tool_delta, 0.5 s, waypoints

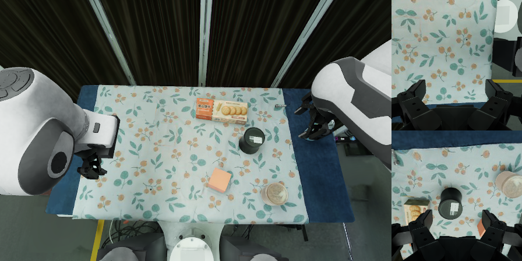R 328 597 269, -19 98 -1, -3 -2 -100, 72. L -250 560 157, 1 100 -3, -3 -3 -100, 85. Camera 866, 0 92 38, 100 0 0

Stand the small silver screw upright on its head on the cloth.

R549407535498483497492
